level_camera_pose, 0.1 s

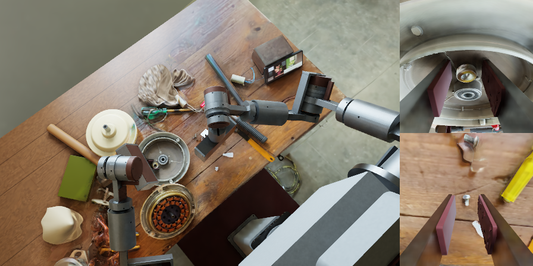R 49 1175 276, 0 100 -1, 69 1 72, 22. L -170 1186 211, 29 94 18, -52 0 86, 31. Camera 1206, 0 96 27, 100 0 0
R512794319500600499569501572022 L457797303529594518448500586031

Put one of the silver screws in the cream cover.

R512796319499600500569501572022 L458797303529594517448500586030
